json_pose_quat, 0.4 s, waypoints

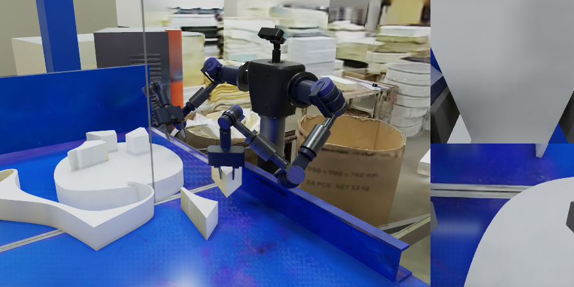R 426 -223 269, 1 61 -79, 100 2 3, 90. L 417 230 211, -25 -28 -93, -77 64 1, 48. Camera 1325 1482 931, -52 -78 -34, -83 56 0
{"right": {"position": [0.426, -0.223, 0.269], "rotation": [0.222, -0.658, -0.679, -0.238], "gripper": 0.090}, "left": {"position": [0.417, 0.230, 0.211], "rotation": [0.176, 0.416, -0.889, 0.075], "gripper": 0.048}}

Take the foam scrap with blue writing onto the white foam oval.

{"right": {"position": [0.443, -0.095, 0.297], "rotation": [0.204, -0.637, -0.717, -0.195], "gripper": 0.089}, "left": {"position": [0.450, 0.147, 0.228], "rotation": [0.168, 0.459, -0.868, 0.088], "gripper": 0.003}}
